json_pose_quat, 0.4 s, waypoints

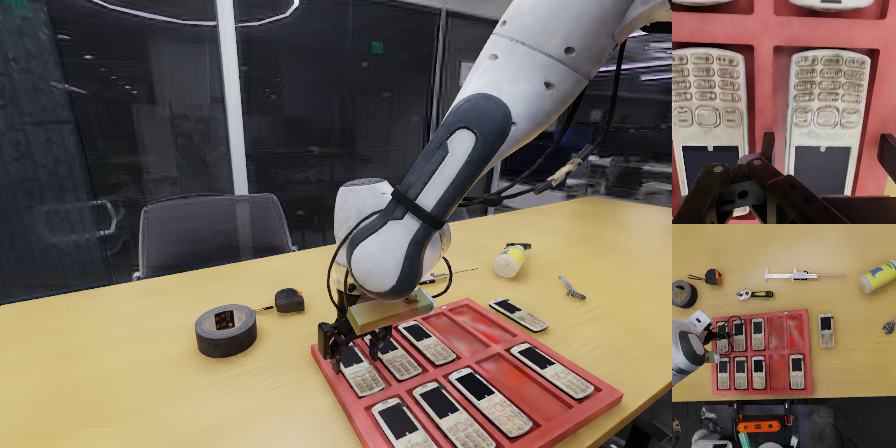R 503 214 32, -1 1 -100, -2 100 1, 73. Camera 67 458 473, 86 -40 -31, -42 -91 0
{"arm": {"position": [0.503, 0.214, 0.032], "rotation": [0.004, 0.012, -1.000, -0.007], "gripper": 0.073}}

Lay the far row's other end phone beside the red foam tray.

{"arm": {"position": [0.503, 0.212, 0.031], "rotation": [0.004, 0.007, -1.000, -0.001]}}
